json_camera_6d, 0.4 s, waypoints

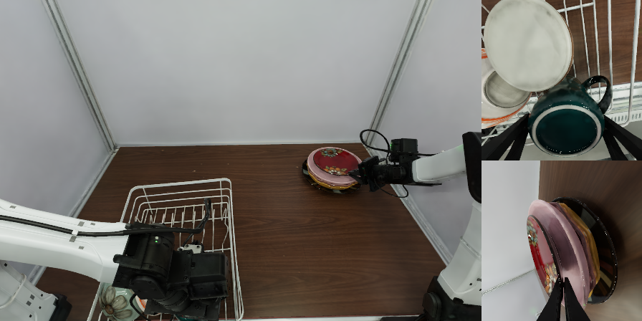R 386 44 855, -41 3 91, 32 94 12, 5. L -102 298 518, 9 64 77, 99 2 -13, 92. Camera 657, -1 -77 -63
{"right": {"position": [0.386, 0.044, 0.855], "rotation": [0.853, -0.341, 0.395, 0.320, 0.940, 0.119], "gripper": 0.005}, "left": {"position": [-0.102, 0.298, 0.518], "rotation": [0.096, -0.770, 0.630, 0.992, 0.018, -0.129], "gripper": 0.092}}

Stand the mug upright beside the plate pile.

{"right": {"position": [0.386, 0.054, 0.866], "rotation": [0.855, -0.338, 0.393, 0.326, 0.940, 0.100], "gripper": 0.000}, "left": {"position": [-0.101, 0.300, 0.523], "rotation": [0.106, -0.781, 0.615, 0.991, 0.028, -0.135], "gripper": 0.093}}
